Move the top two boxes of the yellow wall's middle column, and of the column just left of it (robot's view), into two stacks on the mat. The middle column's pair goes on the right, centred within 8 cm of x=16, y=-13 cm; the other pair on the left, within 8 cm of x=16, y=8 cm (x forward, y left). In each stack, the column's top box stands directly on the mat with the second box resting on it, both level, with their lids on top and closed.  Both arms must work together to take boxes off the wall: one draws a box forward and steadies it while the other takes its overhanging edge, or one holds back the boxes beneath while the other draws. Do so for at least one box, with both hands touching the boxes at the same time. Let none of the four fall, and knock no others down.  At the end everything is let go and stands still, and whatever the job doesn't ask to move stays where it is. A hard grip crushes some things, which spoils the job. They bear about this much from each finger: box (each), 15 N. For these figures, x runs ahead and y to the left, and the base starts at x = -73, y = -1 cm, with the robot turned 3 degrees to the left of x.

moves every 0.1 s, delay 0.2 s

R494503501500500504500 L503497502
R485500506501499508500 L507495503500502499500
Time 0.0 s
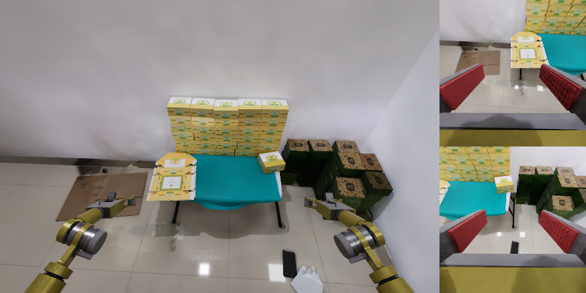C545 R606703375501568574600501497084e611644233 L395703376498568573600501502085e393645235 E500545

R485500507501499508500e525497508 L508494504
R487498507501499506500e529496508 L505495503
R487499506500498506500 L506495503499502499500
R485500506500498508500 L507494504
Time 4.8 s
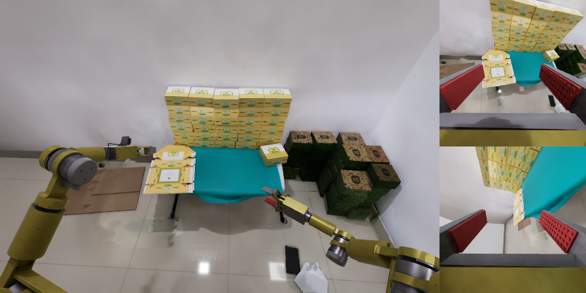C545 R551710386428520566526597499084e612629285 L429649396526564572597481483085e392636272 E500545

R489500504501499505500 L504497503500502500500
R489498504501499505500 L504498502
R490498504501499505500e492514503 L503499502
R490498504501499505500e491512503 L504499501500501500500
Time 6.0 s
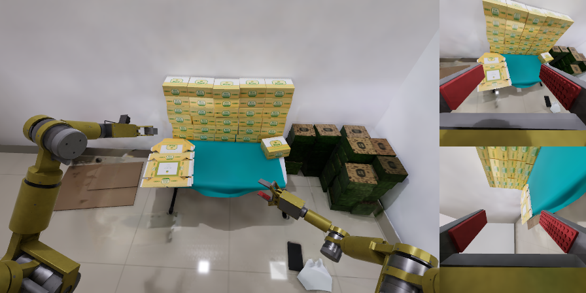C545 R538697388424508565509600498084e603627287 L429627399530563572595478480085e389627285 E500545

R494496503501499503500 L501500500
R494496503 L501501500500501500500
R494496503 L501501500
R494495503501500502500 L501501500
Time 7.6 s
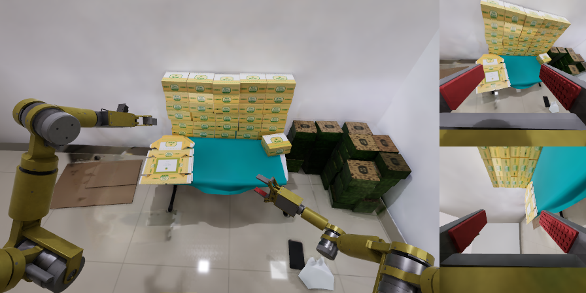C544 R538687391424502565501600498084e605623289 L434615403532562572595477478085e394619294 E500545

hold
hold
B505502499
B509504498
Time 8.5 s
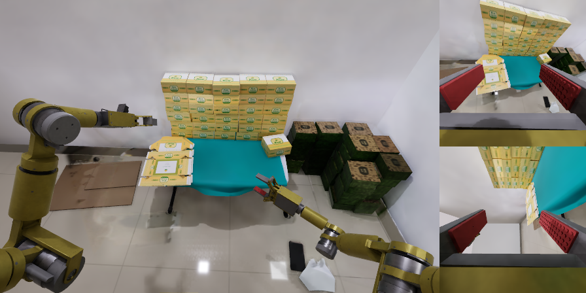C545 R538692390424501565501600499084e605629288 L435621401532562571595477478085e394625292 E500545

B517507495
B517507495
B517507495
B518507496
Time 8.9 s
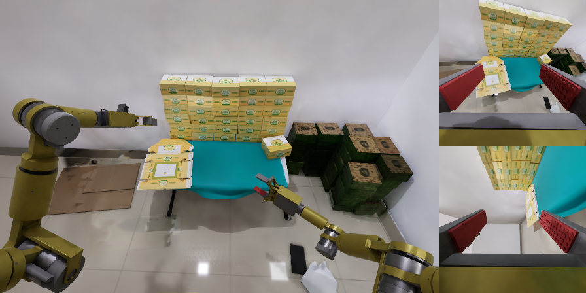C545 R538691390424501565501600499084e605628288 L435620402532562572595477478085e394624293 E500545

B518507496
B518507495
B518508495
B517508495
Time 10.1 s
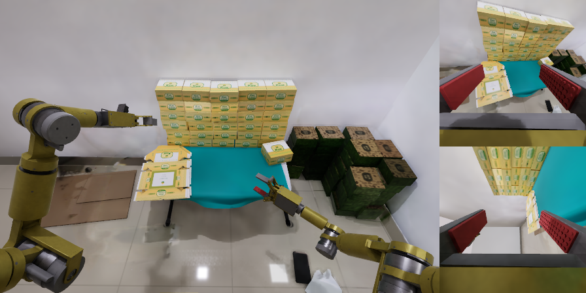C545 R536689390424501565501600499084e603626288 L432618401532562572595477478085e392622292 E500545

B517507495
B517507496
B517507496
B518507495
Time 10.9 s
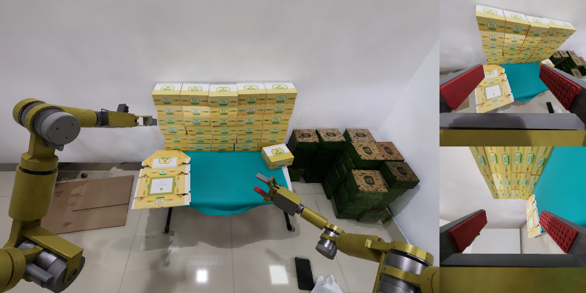C544 R538691390424501565501600499084e605628288 L435620401532562572595477478085e394624292 E500545

B517507495
B517507496
B518507496
B518507495
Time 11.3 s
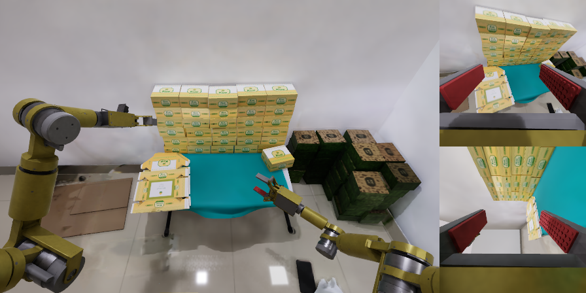C545 R535692390424501565501600499084e603629288 L432621401532562572595477478085e392625292 E500545

B518507495
B518507495
B517507495
B517507495
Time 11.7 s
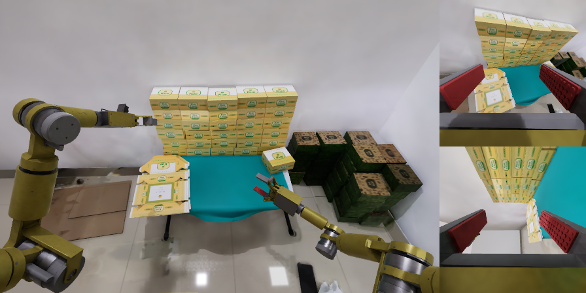C544 R531691388424501565501600499084e598628287 L427620400532562572595477478085e387624291 E500545

B517507495
B517507495
B518508495
B518508495
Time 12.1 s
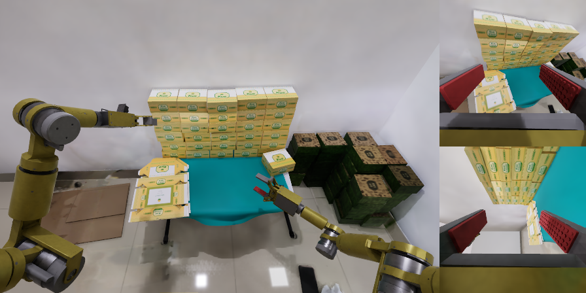C544 R538687391424501564501600499084e606624290 L434616402531562572595477478085e395620293 E500545

B518508496
B517507496
B517507496
B517507495
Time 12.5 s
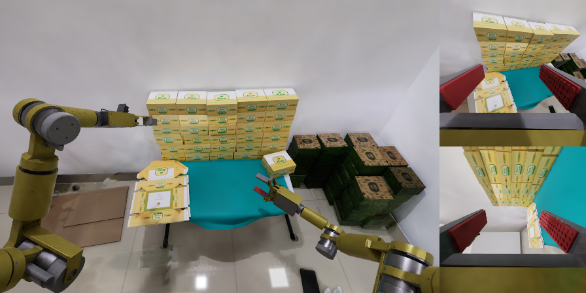C545 R537688389424501565501600499084e604625287 L434617401532562571595477477085e393620292 E500545

B517507495
B518507495
B518507495
B518507495
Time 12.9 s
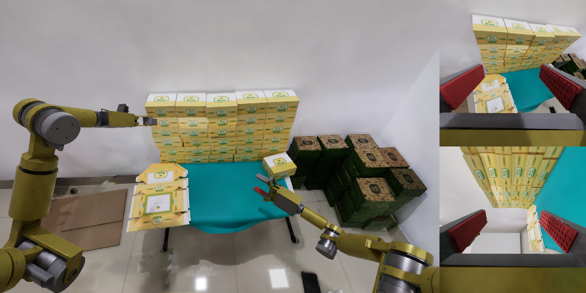C545 R532692388424501565501600499084e599629286 L429621400532562571595477477085e388625291 E500545

B517507495
B517508495
B517508495
B517508495
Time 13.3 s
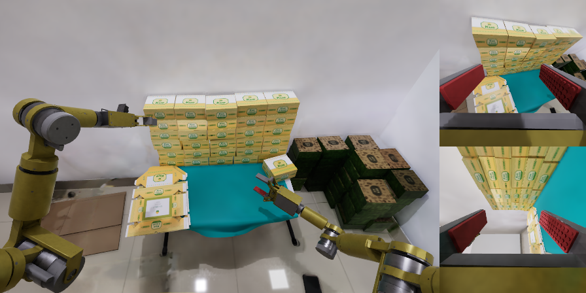C544 R538687392425501566501600499084e604624289 L435616405532562571595477477085e393620296 E500545

B518507496
B518507495
B518507496
B517507495
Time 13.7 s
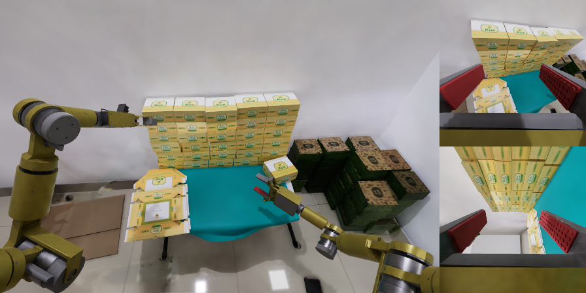C543 R539686394424501565501600499084e606623292 L436615406532562571595477477085e395619297 E500545

B517507495
B517507495
B517507495
B518507495
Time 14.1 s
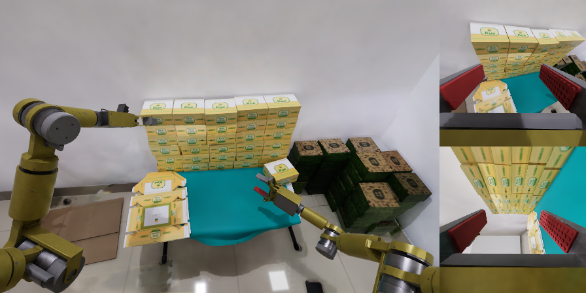C544 R534693388424501565501600499084e601630286 L431622400532562571595477477085e390626291 E500545

B518508495
B518508496
B517508495
B517507495
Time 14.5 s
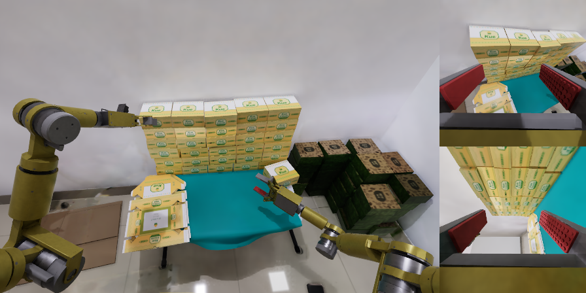C545 R537691387424501565501600499084e605628286 L434620399531562572595477478085e394624289 E500545

B517507495
B517507495
B518507495
B518507495
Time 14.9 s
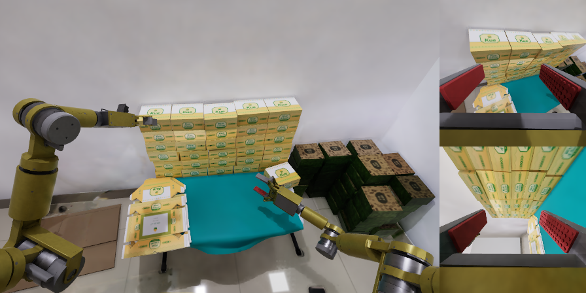C544 R536687392424501565501600499084e603624290 L433616404532562571595477477085e392620295 E500545

B518507496
B517507496
B517507495
B517508495
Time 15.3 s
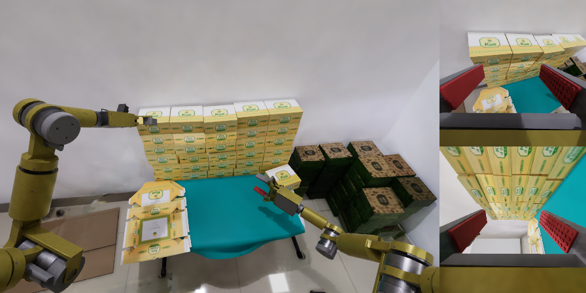C544 R538689393424501565501600499084e605626291 L435618405532562571595477478085e394621296 E500545

B513506496
B508504498
hold
hold
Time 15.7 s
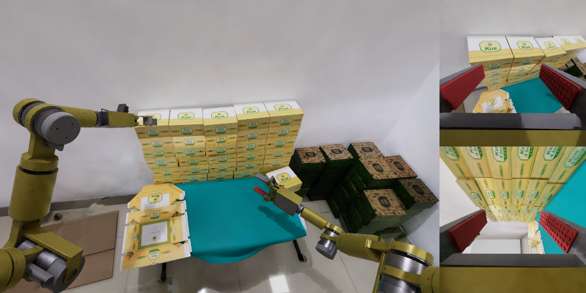C545 R540689390424501565501600499084e608627288 L437619401531562572595477478085e397622291 E500545

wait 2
B505502500
B510504499
B515505499
B517506500
B518506500
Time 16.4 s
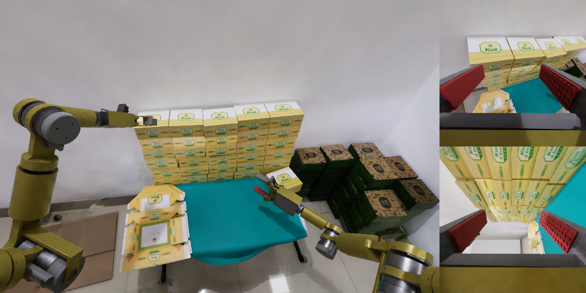C545 R535692394424501565501600499084e602629292 L432621406532562571595477478085e392625297 E500545

B518506500
B518505500
B518505499
B518505500
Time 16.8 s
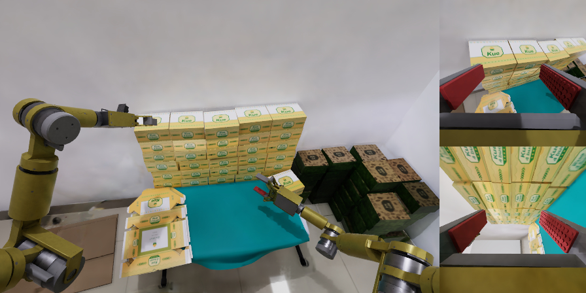C544 R538687392424501565501600499084e605625290 L435617403532562572595477478085e394620294 E500545

B517506500
B517506500
B517506500
B518506500
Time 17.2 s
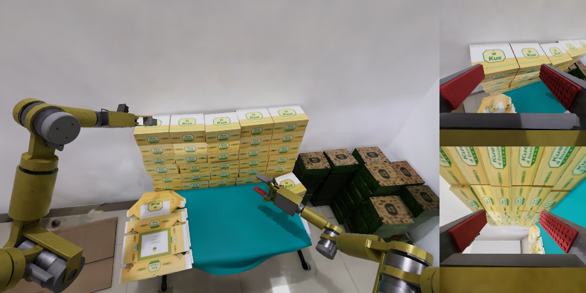C545 R536692390424501564501600499084e604629289 L433621401531562572595477478085e393624291 E500545

B518505499
B518505499
B518505500
B518506500
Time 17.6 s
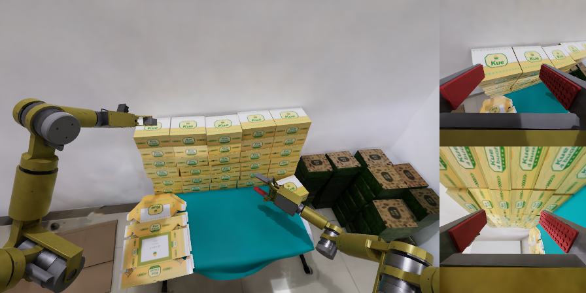C545 R538690390424501565501600499084e605627289 L434619402532562572595477478085e394623292 E500545

B518506500
B518506500
B518506500
B513504500
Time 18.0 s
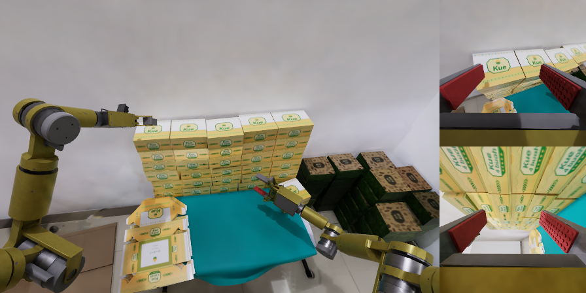C544 R539689390425501566501600499084e605626288 L436618403533562571595477477085e394622295 E500545

B508503500
hold
hold
hold
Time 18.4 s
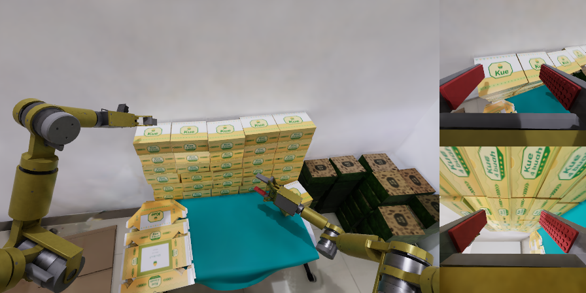C544 R535693390424501565501600499084e603630289 L432622402531562572595477478085e392626292 E500545

hold
R497501500e500501499
R489502498e499503497
R479502497499500501500e498506494
R469500495498500502500e497508491
R461498493498500502500e497511486
R457493494499500503500e494512484
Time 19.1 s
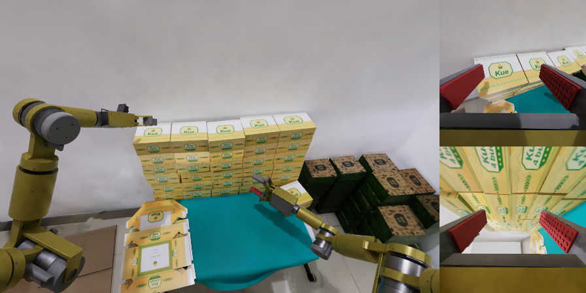C544 R529693390424501565500600498084e601631287 L432622401531562572595477478085e392626292 E500545

R455488494499500503500e489510486
R454482496499501502500e495513480
R459476496500502502500e495514478
R464471499500503502500e493513478
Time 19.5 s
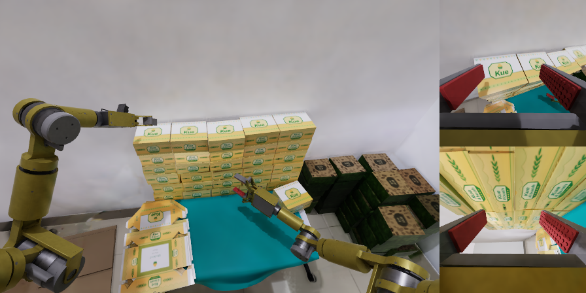C544 R509689388424500565497600496084e599636281 L432622401531562572595477478085e392626292 E500545

R472467501500503501500e492512477
R481464503501504501500e492511477
R490462506501505500500e492510477
R498463507501505499500e492509477
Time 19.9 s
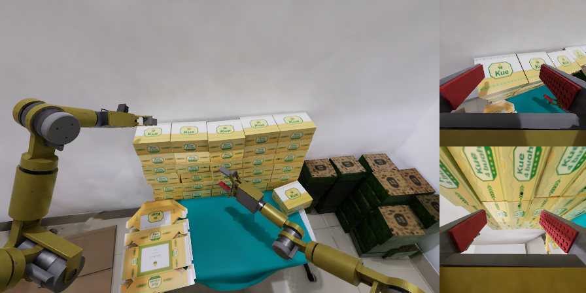C544 R495676388427499568496600497084e596641271 L432622401531562572595477478085e392626292 E500545

R508464508501506499500e492508478
R514467508501507499500e493507479
R518471508501507499500e494506482
R519477506500506499500e495504485
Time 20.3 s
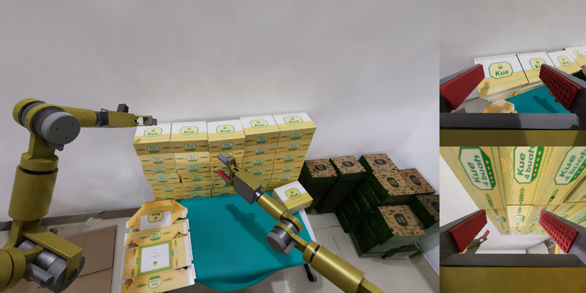C544 R495660391433500574498600499084e593644261 L432622401531562572595477478085e392626292 E500545

R518482505500505499500e496503488
R514488503500503499500e498502491
R508493501e499502495
R504498501e499501498
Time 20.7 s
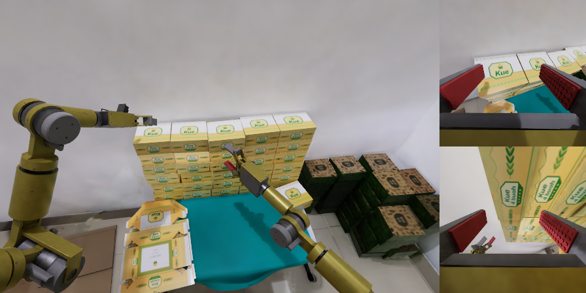C544 R503651394439501579501600500084e591646255 L432622401531562572595477478085e392626292 E500545

hold
hold
hold
hold
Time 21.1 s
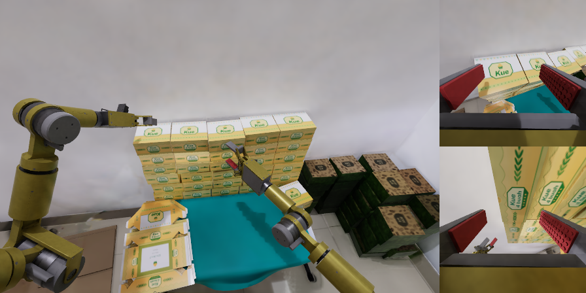C544 R504649394440501580500600499084e591646255 L432622401531562572595477478085e392625292 E500545

L505501502500501499500e500500501
L518502507499501498500e504496506
L535502513498501498500e509490512
L552501518498502497500e513484518
L563503520497503497500e516480521
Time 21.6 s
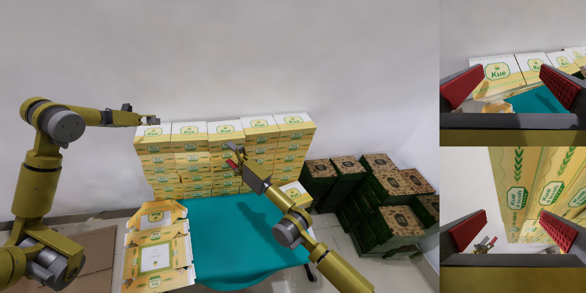C544 R504649394440501580500600499084e591646255 L437623404533563570594475478085e393624294 E500545

L570503519497503498500e520474523
L573503518e522471523
L571505517499501501500e523468523
L564506515499500502500e525464521
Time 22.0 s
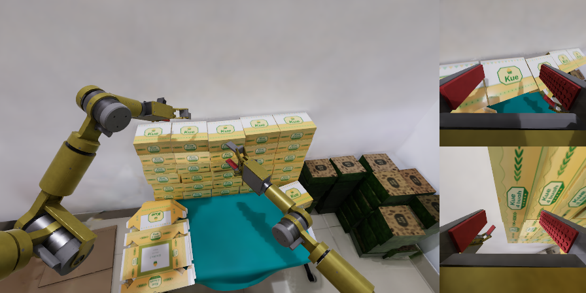C544 R504649394440501580500600499084e591646255 L466624412538564567592470476085e400614303 E500545

L555504515500499502500e525464518
L545503516502498503500e523465515
L534501516503497503500e521467511
L523499515504497503500e519471508
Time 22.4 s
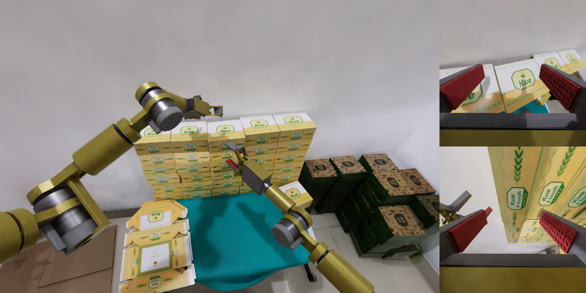C544 R504649394440501580500600499084e591646255 L492626419536565567593471477085e411600311 E500545

L515497515504497503500e516476505
L509497512503498503500e513481503
L504497507e507489502
L501498503e502496501
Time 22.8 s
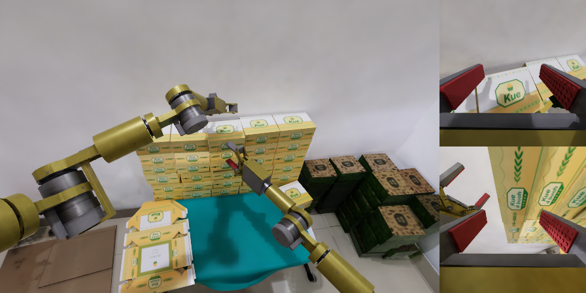C544 R504649394440501580500600499084e591646255 L502626425531563571595476480085e418588314 E500545

hold
hold
hold
hold
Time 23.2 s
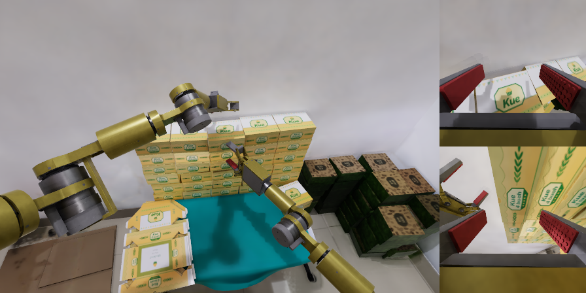C544 R504649394440501580500600499084e591646255 L503625427530563572595477480085e420586315 E500545

R499501506495501499500 L501503500500500500495
R498502511490501499500 L501504501500500500495
R499498512491500499500 L500503501500499500495
R499499513491500498500 L500503501500499500492e505507497
R499500513491500499500 L501504501500500500492e505508496
R499499512491500499500 L501505500500500499492
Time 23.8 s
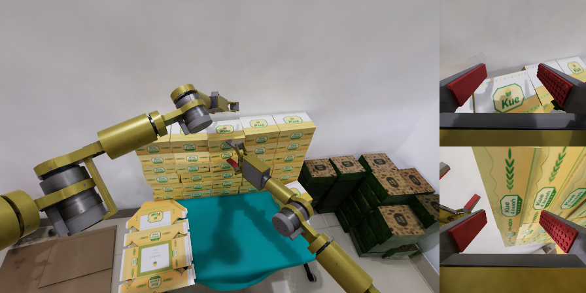C544 R504652398441514579504599486084e589645259 L503625427530562572595477481079e420586315 E500545

R499500511492500499500 L500503501500500500492
R499499510493501499500 L500503501500500500492
R499500509493501499500e508492521 L500503501500500500492
R499499508494500499500e515492523 L500503501500500500492
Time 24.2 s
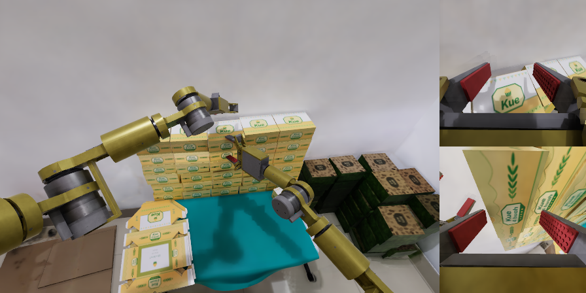C544 R504651403441525577505596473084e588642267 L503627427530563572595477481066e422587314 E500545

R501500506497499498500 L501501501500500500492
R499501503 L500503502500500500492
R500505501 L500504503500500500492
R500505501 L500505503500500500492
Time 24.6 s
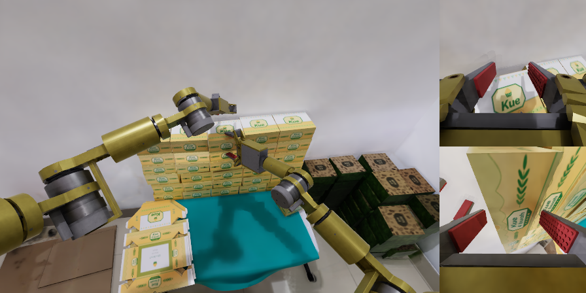C544 R504651406442531575505594465084e591639274 L504628428530562572595477481053e422587314 E500545

R500503500e509499504 L500503502500500500492
R500502500e510499505 L500503502500500500492
R500504501 L500503503500500500492
R500504501 L500504503500500500492
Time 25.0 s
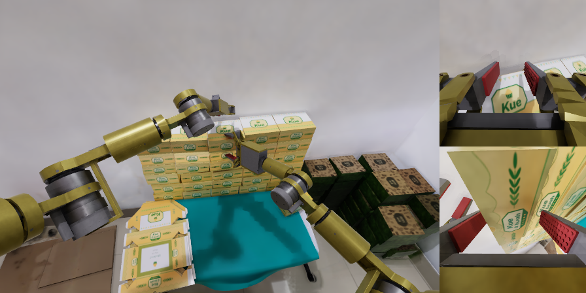C544 R503652406442531575504593465084e592639274 L504630429530563572595477481042e423587313 E500545

R500503500 L500503502500500500492
R500503500 L500502501500500500492
R500502499e507500503 L500502501500500500492
R500502498e508500502 L500502501500500500492
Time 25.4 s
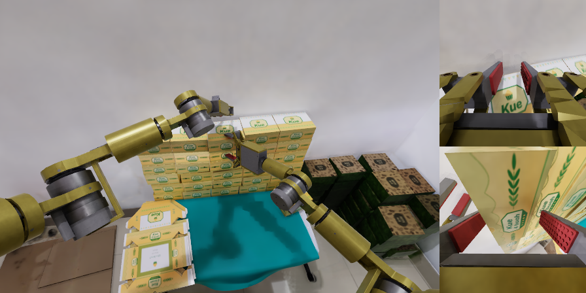C544 R503653407441531575504594465084e593638275 L504631430530563572595476481029e423587313 E500545

R501502497 L500502501500500500492
R501501497 L500502500500500500492
R500501498 L500501500500500500493
R500502498 L499501501500500500493
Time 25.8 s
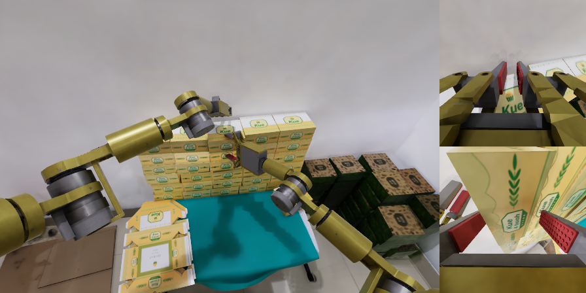C544 R503653406442531575505594466084e595638275 L504632430530563572595476481016e424587313 E500545

R500502497 L499502501500500500495
R500501497e507500501 L500502500500500501495
R500501498e507500502 L500502500500500501495
R501502498
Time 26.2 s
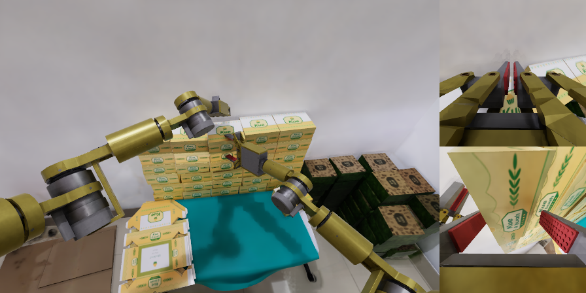C544 R503653405442530575504594465084e595639275 L504632430530563572595476481003e424587313 E500545

R501501497 L500502501
R500501497 L500502501
R500501498 L499501500500500500506
hold
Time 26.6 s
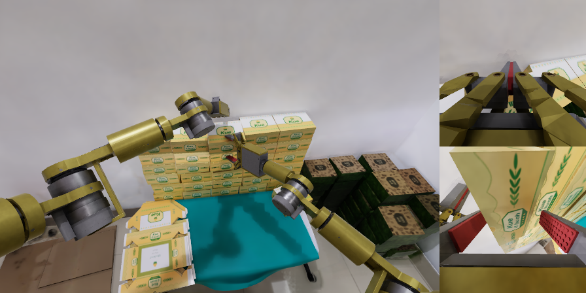C544 R504653404442531575504594465084e597639275 L504633430529563572595477481000e424586313 E500545

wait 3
L500506500
L501511500
L500512501
L500512500500501500500
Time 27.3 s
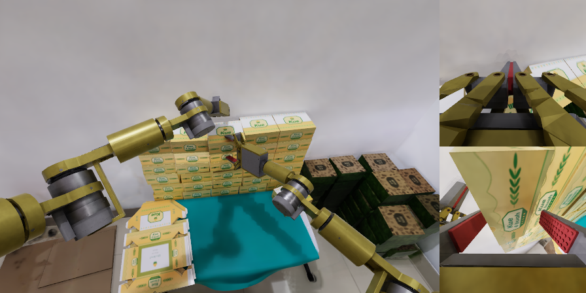C544 R504653404442531575504594465084e597639274 L504633431530562572595477481000e424587313 E500545

L500510500
L500509500
L500508500
L500508500
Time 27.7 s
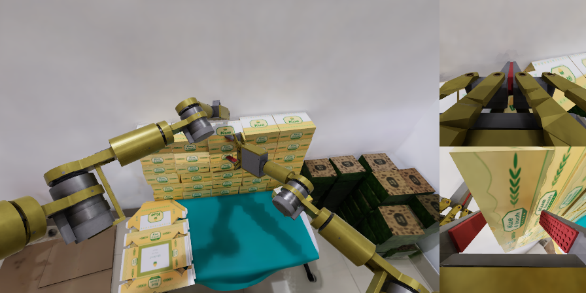C544 R504653404442531575504594465084e597639274 L504637431531562572595477480000e424588312 E500545

Re505499504 L500506500
Re506499504 L500505500
L500505500
L500506500
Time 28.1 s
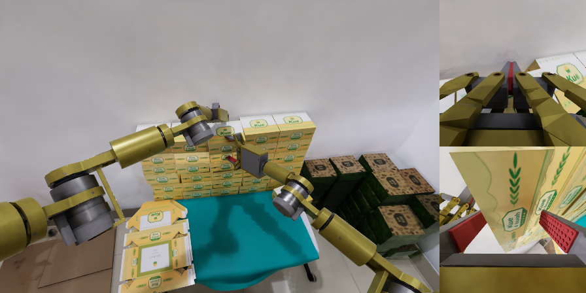C544 R504653404442531575504594465084e598639275 L504640431530562572595477480000e425589312 E500545

L500503501
R500499500
R500497500
R500497500
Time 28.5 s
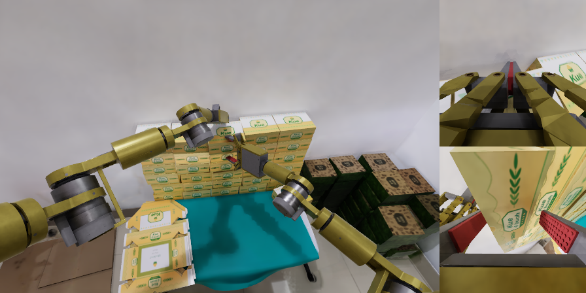C544 R504653404442531575505594465084e598639275 L504642432530562572595477480000e425589312 E500545

R500498500
R500498501
R500497500
R500498500
